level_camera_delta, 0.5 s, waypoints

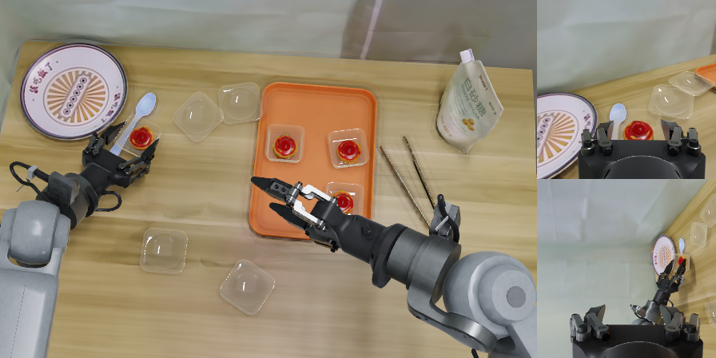R -3 884 253, -81 33 48, 29 94 -17, 79. L -228 1175 447, 41 49 77, 88 0 -47, 68. Camera 1223, 0 96 30, 100 0 0

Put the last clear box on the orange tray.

R500500500500500500501 L610500442500561500498
